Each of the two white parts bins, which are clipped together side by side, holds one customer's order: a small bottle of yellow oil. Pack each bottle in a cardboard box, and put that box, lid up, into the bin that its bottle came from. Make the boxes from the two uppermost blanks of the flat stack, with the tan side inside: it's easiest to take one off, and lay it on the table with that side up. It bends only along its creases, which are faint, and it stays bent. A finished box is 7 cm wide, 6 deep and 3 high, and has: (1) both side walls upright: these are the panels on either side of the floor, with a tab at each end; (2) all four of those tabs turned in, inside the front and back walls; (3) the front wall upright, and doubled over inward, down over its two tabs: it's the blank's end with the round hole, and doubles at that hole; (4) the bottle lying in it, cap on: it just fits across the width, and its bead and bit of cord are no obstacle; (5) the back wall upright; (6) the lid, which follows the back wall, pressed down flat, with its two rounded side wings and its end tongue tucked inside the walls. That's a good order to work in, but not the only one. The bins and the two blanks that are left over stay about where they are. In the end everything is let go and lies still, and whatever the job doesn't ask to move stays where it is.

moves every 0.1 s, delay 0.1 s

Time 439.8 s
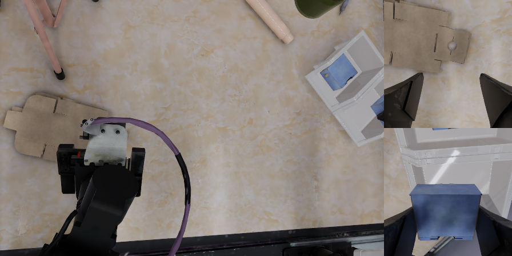C576 R658648274479594526580501560072 L492648244503578563600500495080

R508502512502495503490
R509503511502496504490
R508503510501496504490
R505502509502497504490
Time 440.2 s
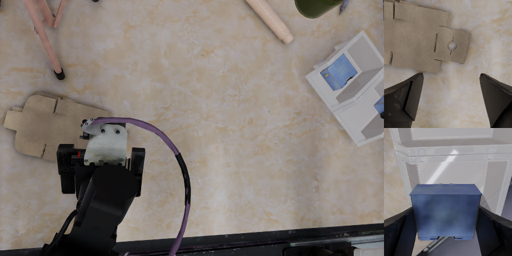C576 R661648275478594525577501563072 L492648244503578563600500495080

R502501508502498504490
R500501507502498504490
R500501508502499504490
R500500508502499503490
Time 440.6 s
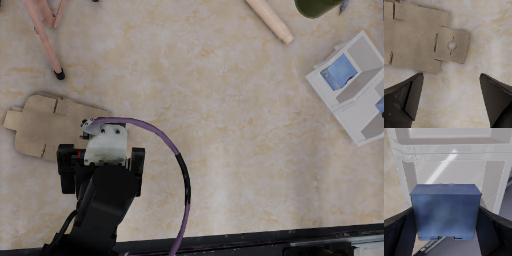C576 R661648275477594525576502565072 L492648244503578563600500495080

R500501507502499503490
R500501504
R500500502
hold
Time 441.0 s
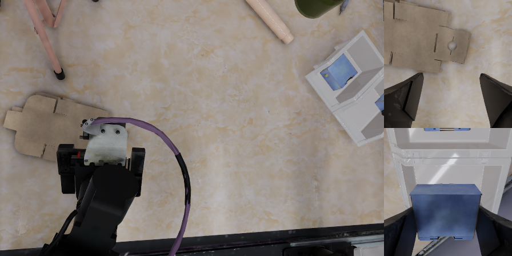C576 R662649277475593526576503565072 L492648244503578563600500495080

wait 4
R500505500
R500510500
R500522500
R500535499
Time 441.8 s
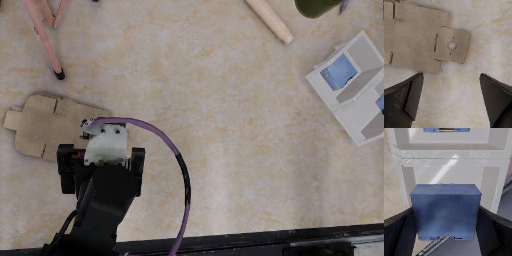C576 R662649277474593526576503565072 L492648244503578563600500495080

R500543499
R501541502
R502533505
R503529506
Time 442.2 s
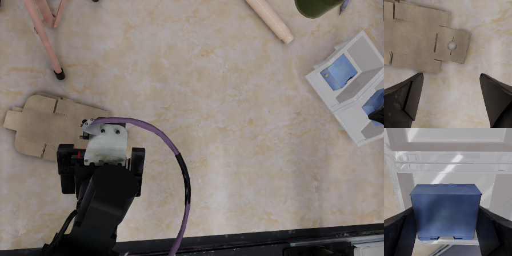C576 R661660275473593524576505565072 L492648244503578563600500495080

R502525505
R501523503
R501521501
R500517500
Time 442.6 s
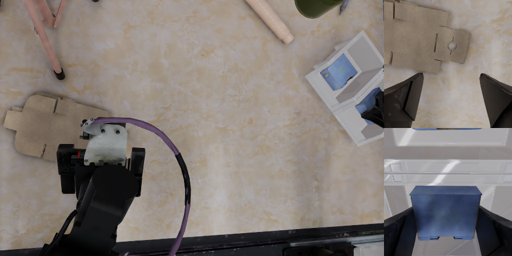C576 R661665277474593525576504565072 L492648244503578563600500495080

R500516500
R499516499
R499517498
R498518497
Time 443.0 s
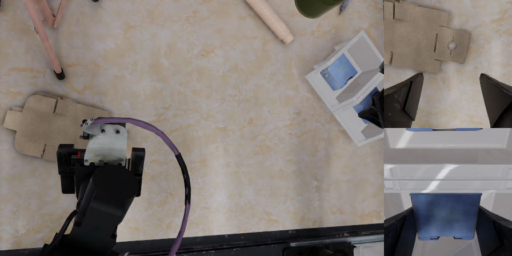C576 R662668277474593526576503565072 L492648244503578563600500495080

R499516497
R499513498
R499511498
R499509497
